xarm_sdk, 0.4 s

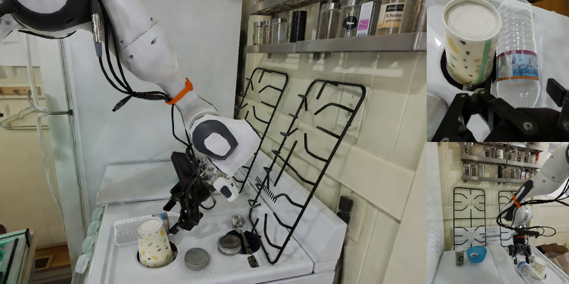R 446 52 44, -57 24 -78, 10 97 22, 80. Camera 258 -541 488, 45 84 -32, 89 -46 5
arm.set_servo_cartesian([445.6, 51.9, 43.6, 164.6, -35.6, -177.0])
arm.set_gripper_position(782)

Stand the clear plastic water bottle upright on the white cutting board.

arm.set_servo_cartesian([440.0, 56.7, 24.9, 165.5, -34.2, -177.5])
